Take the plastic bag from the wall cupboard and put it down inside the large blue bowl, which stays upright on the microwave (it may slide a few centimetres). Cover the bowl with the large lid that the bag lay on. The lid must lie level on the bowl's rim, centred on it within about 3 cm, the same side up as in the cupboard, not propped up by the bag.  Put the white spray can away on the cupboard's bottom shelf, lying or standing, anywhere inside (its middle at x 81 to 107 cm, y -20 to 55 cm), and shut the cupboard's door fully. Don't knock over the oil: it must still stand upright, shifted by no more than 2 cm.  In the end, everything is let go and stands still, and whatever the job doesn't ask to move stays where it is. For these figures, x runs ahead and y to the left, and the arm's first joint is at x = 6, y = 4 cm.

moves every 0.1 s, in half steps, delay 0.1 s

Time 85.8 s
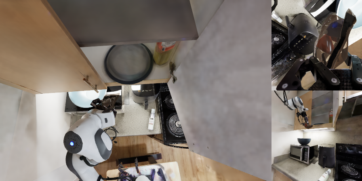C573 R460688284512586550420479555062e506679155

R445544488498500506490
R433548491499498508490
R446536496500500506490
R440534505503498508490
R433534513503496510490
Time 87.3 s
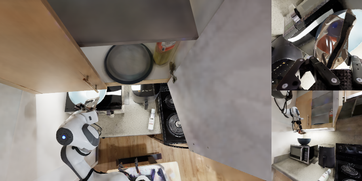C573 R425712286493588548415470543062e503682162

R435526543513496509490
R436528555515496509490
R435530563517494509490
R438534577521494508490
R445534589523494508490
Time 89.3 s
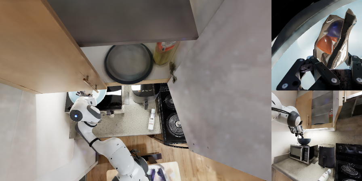C573 R405749319483580558422453541062e494704190

R486516523500512506490
R486512521500510504490
R485510519500510504490
R485512517500510504490
R487514517500510504490
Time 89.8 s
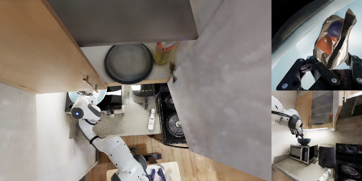C573 R404753321483580557425452545062e492707193

R489512515500510502490
R489506513502508502490
R489500511502508502490
R491496511502506502490
R491494511502506502490
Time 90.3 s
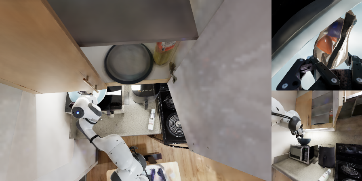C573 R404755322483581556426452547062e491709194

R491494511502506500518
R491496507502506500518
R492500505500504500518
R498500502500502500511
R504500502
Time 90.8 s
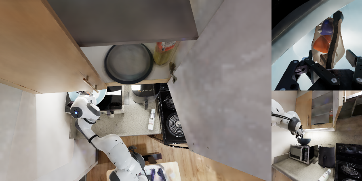C573 R402755323483580558427451548079e490710194

R506500502
R506500500
R504500498
hold
hold
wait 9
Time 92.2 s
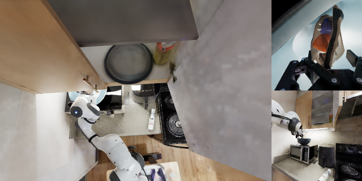C573 R403755324484580558428451548080e489711194

hold
hold
hold
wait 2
R516472499502502498500
R532450497
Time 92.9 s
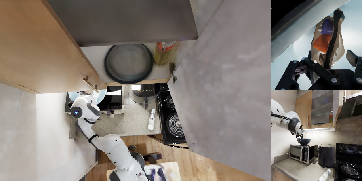C573 R403754323484580558427451548080e490709194

R544428493506502496500
R549418486506500496500
R538416473509494491500
R525418460511488489500
R504420446517480487500
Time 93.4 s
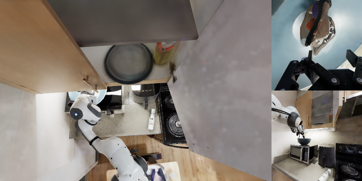C573 R410739322486577563426450545080e494702189

R489420437523472484500
R483424435528468480500
R485432435530464476500
R495444440532464471500
R504454446532464469500
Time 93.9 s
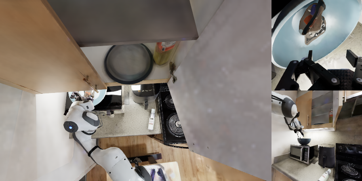C573 R407726312483569570415454526080e497693179

R512462451532466467500
R516464453529466466500
R516464453529466466500
R516462453529466466500
R516460455531466463500
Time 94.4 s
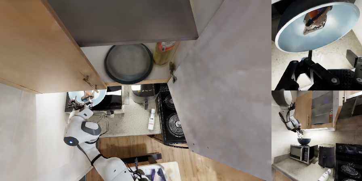C573 R408720302482559579404473498080e501684167

R516460455531466463500
R525464464529468462500
R536468471529472462500
R553476486527476458489
R566482497525480456489
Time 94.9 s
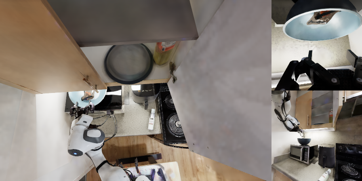C573 R413717296482551584402497480078e503680158

R577490508522484454483
R581494516522488454491
R557490514517490467494
R555490514515490467491
R557490516517488463491
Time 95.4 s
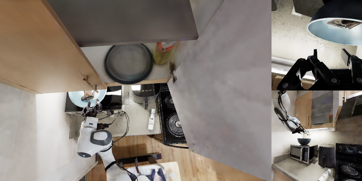C573 R428719297491545589407527477058e506678151

R543486515514490471494
R551482516515490467491
R559476515515490463491
R569460515517490457492
R575446514516492453500
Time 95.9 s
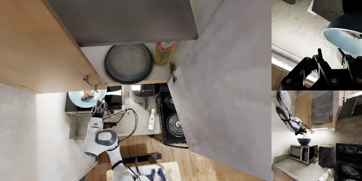C573 R443721300500538593418553478041e507677148

R551448508513492465500
R550432504513494463500
R554420504515494459500
R567404505516496453500
R577394504516498449500
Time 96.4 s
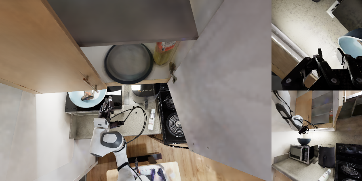C573 R455713301507531595433572481040e508676143

R581390504516500447500
R580390502516500447500
R583390503516500447500
R583392503516500447500
R581394504516500445500
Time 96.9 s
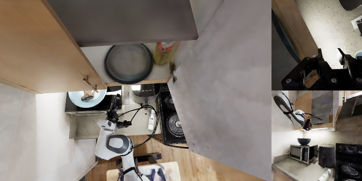C573 R473697301516519597460591489040e509676136

R577394506516498445500
R575392506514496447500
R573390508514496447500
R545412510511494463500
R515436513506494479500
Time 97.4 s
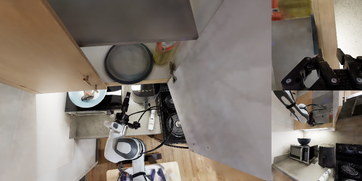C573 R491682300523504597493600498040e509675131

R489460515503492490500
R477468518502492496500
R477470518502492498500
R477470518502492498500
R479474520502494500500
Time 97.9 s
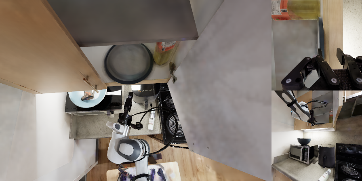C573 R494678300522501597500600499040e509676130

R485482519
R491490517
R493498511
R494502504
hold
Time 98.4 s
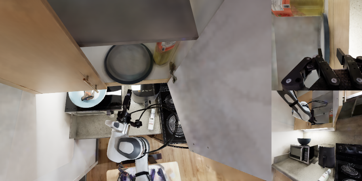C573 R492675302520500598500600500040e510675132

R500500496
R504498494
R504498494
R506500494
R506500494
R506500494
R506500494
R504500494
R504502496
R502504496
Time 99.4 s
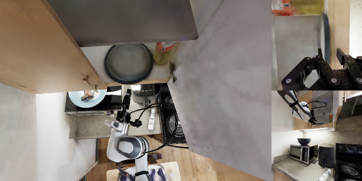C573 R491675302520500598499600500040e510675133

R502504496
R502506498
R502504498
hold
hold
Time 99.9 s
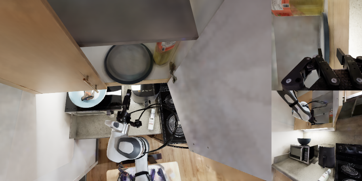C573 R491675302520500598500600500040e510675133

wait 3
R501500512
R502500522
R503500534
R502500546
R498498554
R497496562
R495494563
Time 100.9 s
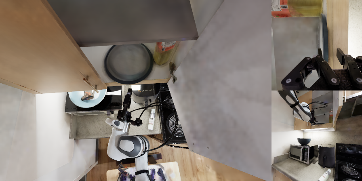C573 R493677305521501598499600499040e510675135

R495492561
R492490555
R492490551
R491490541
R491490533
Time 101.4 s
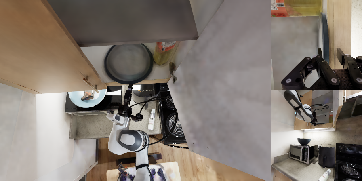C573 R493677311521502598499600499040e511676141

R492490527
R492488523
R494490523
R494490523
R494494521502498498460
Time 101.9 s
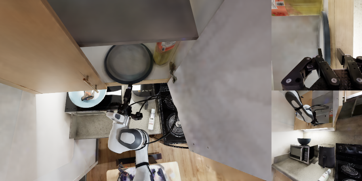C573 R493676312521501598499600499040e511676142

R495496516502498498460
R497498510502498498464
R498498502502500500474
R500496498502500500484
R500496498502500500485
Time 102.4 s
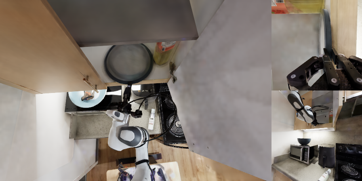C573 R492676315520501598500600499015e512676145

R500496498500500502485
R500496498
R500496498
R500496498
R500496498
R499496490
R499496484
R498496478
R498496472
R498496470
R497496464
R497496458
R499498456
R501498458
R501500462
R503500464
R503500468
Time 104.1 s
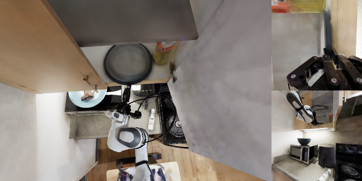C573 R491676313520500598501600500015e511676143

R503500468
R504500470
R504502476
R505502486
R506504496
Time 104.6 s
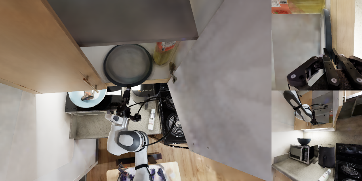C573 R491675309520500598500600500015e511676140

R506504504
R505504508
R503504510
R503504510
R503504510
R501504510
R499504508
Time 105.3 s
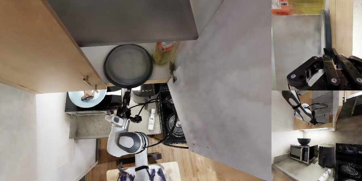C573 R492675308521500598500600500015e511676138

R499502508
R497502508
R496500506
R496498506
R496498504
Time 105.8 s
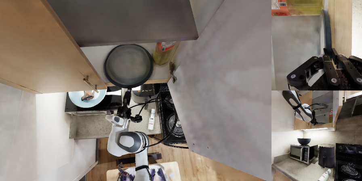C573 R492676308521501598499600499015e511676139

R496496504
R496496502
R496496500
R496496498
R496496498
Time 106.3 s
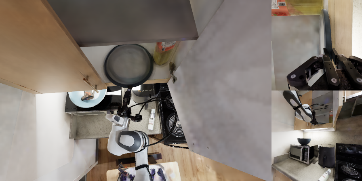C573 R492676309521501598499600499015e511676140

R496496498
R496496498502498498521
R496496498502498498521
R496496498502500498520
R500498498502500498511
hold
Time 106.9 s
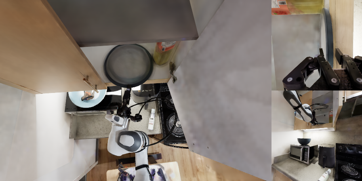C573 R491675309519501598499600500035e511676140

R504504500
R506504500
R504504500
R502504498
hold
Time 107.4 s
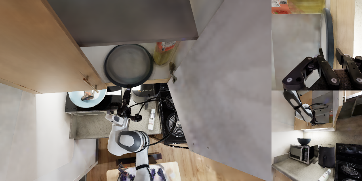C573 R491675309519500598500600500035e511676140

hold
hold
R500502506
R501500514
R500500520
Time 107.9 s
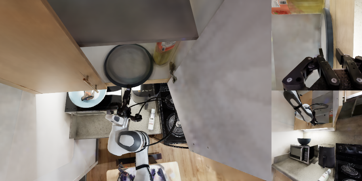C573 R491676310519500598500600500035e511676140

R498496528
R498492524
R500490520
R499488514
R499488510
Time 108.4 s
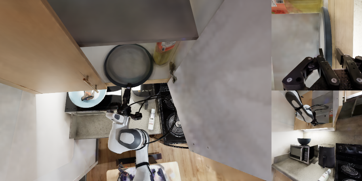C573 R491677312519501598499600499035e511676142

R499488508
R501488508
R501492508502502498464
R500494506500502498464
R500498504500502498468
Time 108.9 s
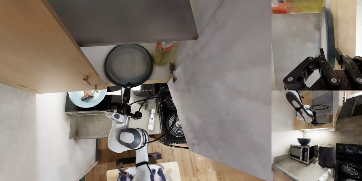C573 R491675313519500598499600500021e511676143

R500500502500502498479
R502496500500502498484
R502496500500500498484
R502496498500500500484
R502496498
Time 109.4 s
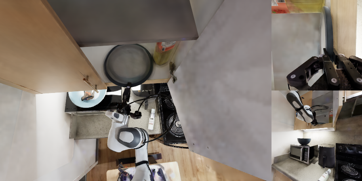C573 R491676313520500598500600500015e511676144

R502496498
R502496498
hold
R502488496506500502490
R501480492514500501490
R501474490520500502490
R501468486524500504490
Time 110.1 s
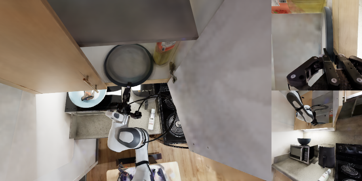C573 R492674313520497598501600503015e511676144

R497472486520500504490
R495478484514500505490
R493482485510500503490
R493482485510500503490
R493480485510500503490
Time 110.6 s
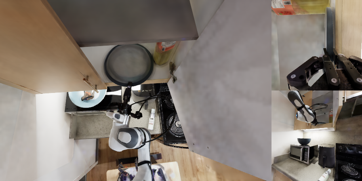C573 R492673313520493598500600507015e511676144

R495480484510500503490
R497482484508500503490
R499484486506500504490
R503488488
R503492492
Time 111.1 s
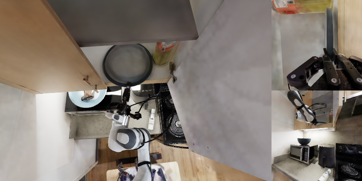C573 R491671312520489597499599511015e511676143

R504498496
R504502500
R502504502
R502504504
R502502504
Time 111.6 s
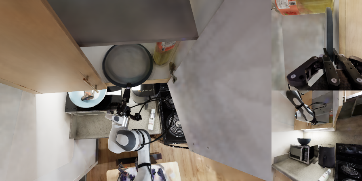C573 R491671311520489597499599512015e511676141

R502500504
R502500504
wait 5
R512496475
R524490448
R524490444
R528490422
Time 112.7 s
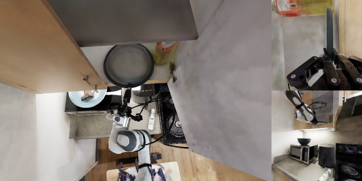C573 R493670310521488597499599512015e511676139

R529492405
R530496399
R527500389
R525502384498496502490
R523504380498494502490
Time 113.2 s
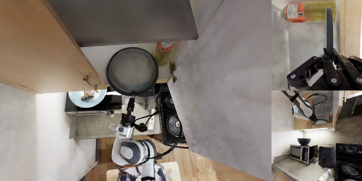C573 R499668295521488597499599513015e510676125

R516506402498494502490
R512506401498494500490
R508508399498494502490
R503510391498492502490
R501508408498492502490
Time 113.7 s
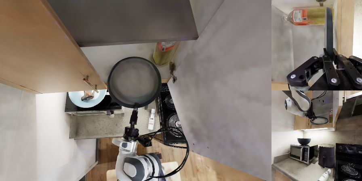C573 R502667281518488598499599512015e509679111

R500506404500492502490
R498504400500492502490
R497504392498490502490
R497504406498492502490
R496506402500492502490
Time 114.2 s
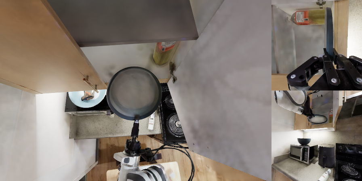C573 R503668266515489598499599512015e508684097

R494508398500492500490
R492514396500490500490
R482528397500486500490
R472542402500484500490
R472542420500486500490
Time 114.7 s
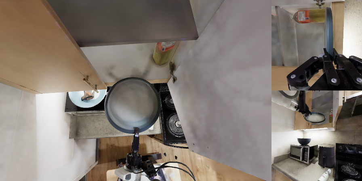C573 R502671249509488599498599512015e509692083

R461556441500484502490
R453566458500484502490
R447572470500484502490
R442576481502484504490
R441574487502484504490
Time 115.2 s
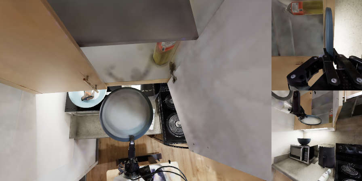C573 R495682242501490599498599510015e517698076

R441574491502484504490
R455550492504488504490
R452546498504488504490
R444542506504490504490
R435548515502488504490
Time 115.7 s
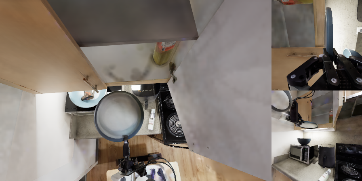C573 R485696242493490599497599510015e529697078

R424548528502490504490
R415546539502490502490
R409540547502492502490
R427526538500492500490
R425522544500494500490
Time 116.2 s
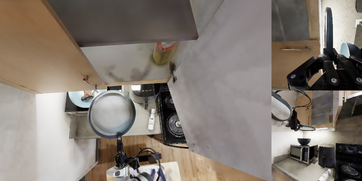C573 R474705246489489599495599511015e533692086

R424514548502494500490
R414510557502494502490
R422508548502494500490
R418512553500494500490
R414516557500494500490
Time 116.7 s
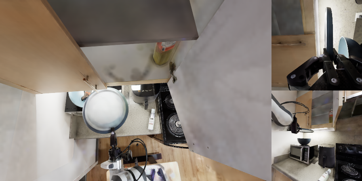C573 R463710253487489599495599510015e529684098

R409518561502494502490
R422514552502494500490
R420518554500494500490
R418520559
R415520565502494502490
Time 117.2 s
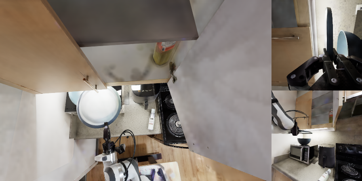C573 R452715261484490598495599510015e523678111

R426516554
R425520560
R425522566
R423520570
R435516561
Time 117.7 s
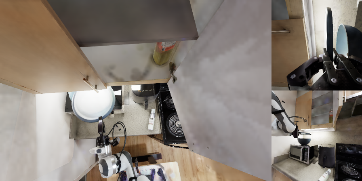C573 R441719271483489598494599510015e516676125

R440516557
R448514552
R453510546
R459508541
R463506535
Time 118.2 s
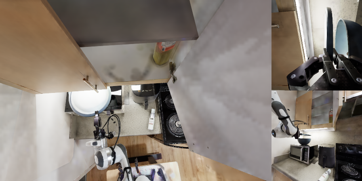C573 R432723281483489598494599510015e510676137

R468506529
R472504524
R474504520
R475502518
R475502518
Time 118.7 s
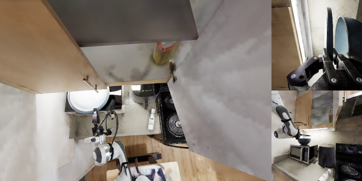C573 R430724284483489598494599510015e507676142

R477500516
R481500512
R485498507
R486498503
R488498501
